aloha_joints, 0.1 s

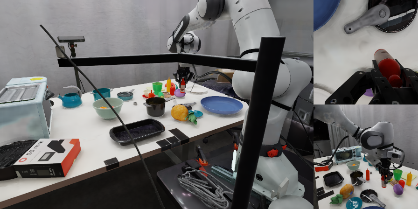R joints -5 33 -11 -95 10 129 -5, 666 -162 114, 2 2 -100, 24 97 2, 30. Camera -338 570 485, 82 -44 -38, -48 -88 0
[-0.086, 0.576, -0.189, -1.665, 0.174, 2.255, -0.094, 0.35]

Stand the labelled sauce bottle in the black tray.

[-0.075, 0.577, -0.202, -1.646, 0.145, 2.228, -0.074, 0.00]
